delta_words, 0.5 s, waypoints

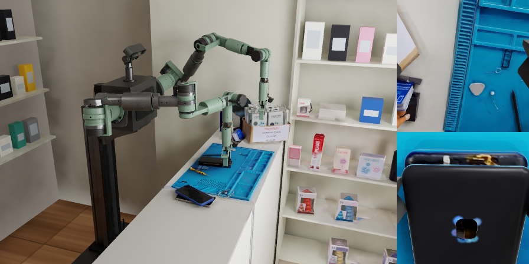R 142 788 1724, 2 100 -1, -22 0 -98, 72. L 336 614 1912, 0 100 -1, -24 -1 -97, 73. Camera 804, 0 34 94, 100 0 0

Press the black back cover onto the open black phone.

R right 3 down 4 tipaway 0 close 6 L right 0 open 2
